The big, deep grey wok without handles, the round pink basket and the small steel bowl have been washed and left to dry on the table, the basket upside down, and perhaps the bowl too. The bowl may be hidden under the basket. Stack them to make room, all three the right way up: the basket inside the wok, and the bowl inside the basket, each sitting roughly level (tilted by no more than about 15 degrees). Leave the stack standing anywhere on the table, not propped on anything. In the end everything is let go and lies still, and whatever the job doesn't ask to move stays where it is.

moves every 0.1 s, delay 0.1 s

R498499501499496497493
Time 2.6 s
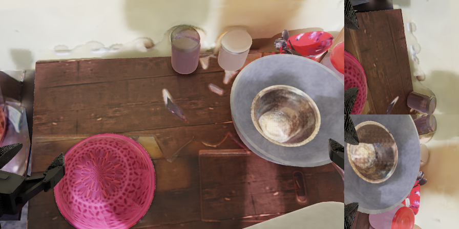C566 R596659311476557578595499530092e588651192 L429661303521557579597498477092e443651185

R496497502498492494493
R495497502497489492488
R494497503496487490491
R493497503495486489487e546484515
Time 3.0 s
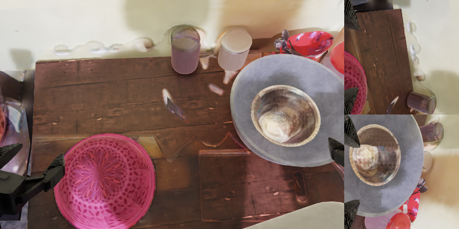C566 R594658311472563572590490543081e600647195 L429661303521557579597498477092e443651185

R491497503496485489491
R490499502496485489487
R490501501495485488491
R490501501495484488488
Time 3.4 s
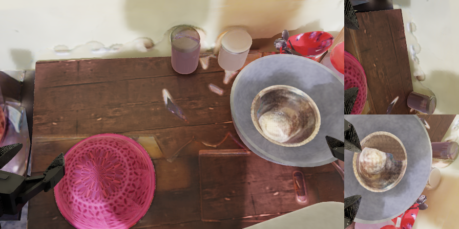C566 R591657312469573561576480562067e617640202 L429661303521557579597498477092e443651185

R490502501495485488491
R490503501495485488487
R489504500494485488491
R490505500495485488488
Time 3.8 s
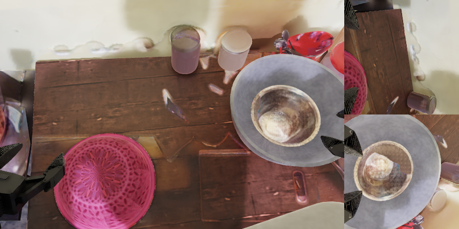C566 R587658312470581550559475577056e628630210 L429661303521557579597498477092e443651185

R490506500495485488491
R490507498494485488487
R490507498495485487491
R491508498495485487492
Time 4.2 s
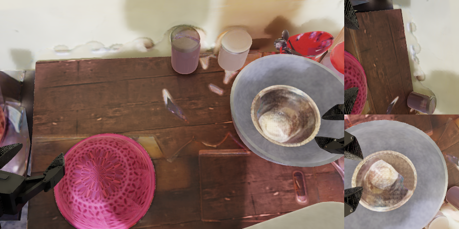C566 R583660312475589537536473589043e636619222 L429661303521557579597498477092e443651185

R491509497494485487495
R493509498495485487500e499486527
R493509498496486489500e497492523
R496507498497492493500
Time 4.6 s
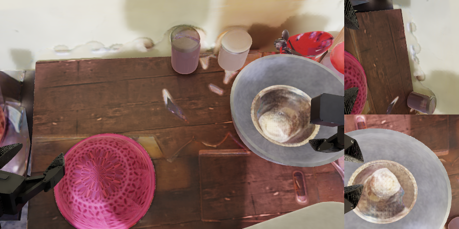C566 R579664310485595526511476596036e638611233 L429661303521557579597498477092e443651185

R498505498497494494500
R498505498497493494500
R497505498498493494500
R498504498498495496500
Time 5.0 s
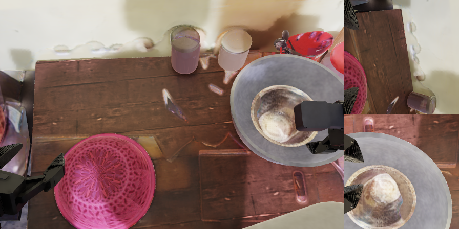C566 R578666309493598520498479598036e637610238 L429661303521557579597498477092e443651185

R498505497498495496500
R499505498498495495500e499492510
R497506497497495495500e499491511
R501502500499497497500
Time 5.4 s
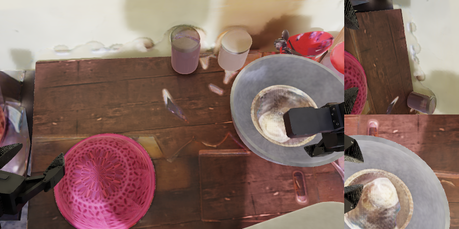C566 R577669308497599516490483598036e636609241 L429661303521557579597498477092e443651185

R500501500
hold
hold
hold
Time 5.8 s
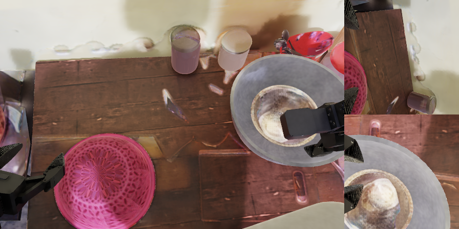C566 R577669308498599516489483598036e636608242 L429661303521557579597498477092e443651185

R500508501
R499516503
R498521502
R498521502
R499520501
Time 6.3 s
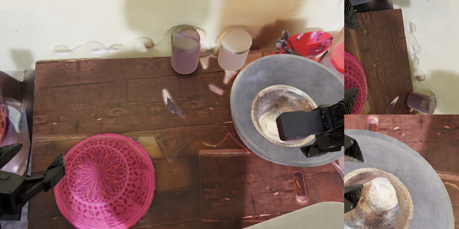C566 R577675310498599517489483598036e635610242 L429661303521557579597498477092e443651185

R499518501
R499515500e498502503
R499512501e498500503
R501508501
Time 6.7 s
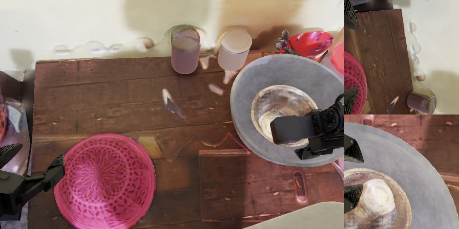C566 R577681310497599517488483598036e634612242 L429661303521557579597498477092e443651185

R501507501
R499507500
R499507500
R499507500
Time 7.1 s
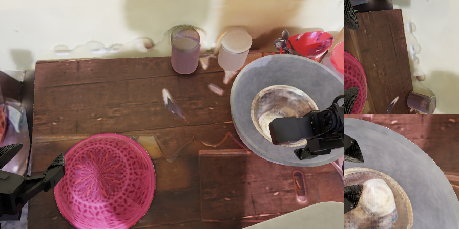C566 R577683311498599517489483598036e634612242 L429661303521557579597498477092e443651185

R499507500
R499506499
R499503499499500500464
R499502499499500500464
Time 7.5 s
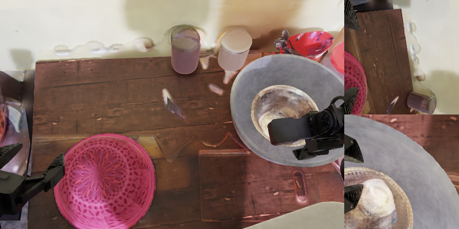C566 R577685311498599517489483598031e634613242 L429661303521557579597498477092e443651185

R499501499500500500474
R499500500500500500493
R499502498
R499502498
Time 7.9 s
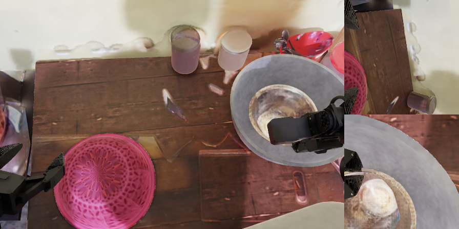C566 R577685311498599517489483598003e634613242 L429661303521557579597498477092e443651185

R499502498
R499502498
R499501498
R500501498
R500501498
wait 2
R498487502503497500498
R496472505507495501498
R492457512512494501498
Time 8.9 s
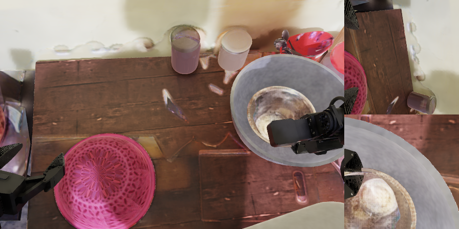C566 R575682309497598518485482597002e635611242 L429661303521557579597498477092e443651185

R489447520515493502498
R481443522517491502498
R477442524519490502498
R467447523518489503498
